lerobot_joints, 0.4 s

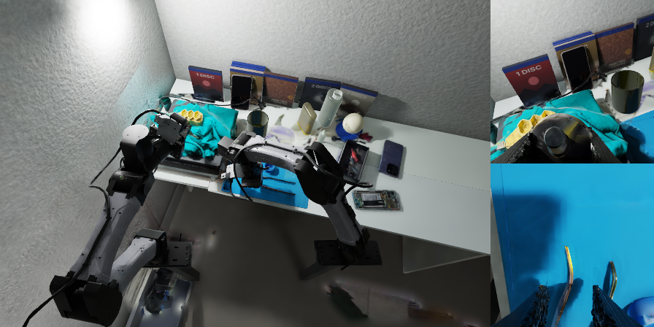R joints 53 128 99 -71 7 -32, 246 -14 29, -1 -21 -98, 100 -8 0, 32. L joints -10 50 44 -11 16 18, 311 204 290, 85 -44 -28, -51 -84 -22, 31. Camera -160 31 946, 47 -1 -88, -1 -100 0
{"right_j1.pos": 53.2, "right_j2.pos": 127.9, "right_j3.pos": 99.4, "right_j4.pos": -71.3, "right_j5.pos": 7.0, "right_j6.pos": -32.2, "right_grip.pos": 34, "left_j1.pos": -10.2, "left_j2.pos": 49.6, "left_j3.pos": 43.7, "left_j4.pos": -10.8, "left_j5.pos": 16.0, "left_j6.pos": 17.6, "left_grip.pos": 33}

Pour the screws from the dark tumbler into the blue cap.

{"right_j1.pos": 46.1, "right_j2.pos": 110.7, "right_j3.pos": 85.6, "right_j4.pos": -53.6, "right_j5.pos": 3.4, "right_j6.pos": -28.2, "right_grip.pos": 59, "left_j1.pos": -10.2, "left_j2.pos": 49.6, "left_j3.pos": 43.7, "left_j4.pos": -10.8, "left_j5.pos": 16.0, "left_j6.pos": 17.6, "left_grip.pos": 30}
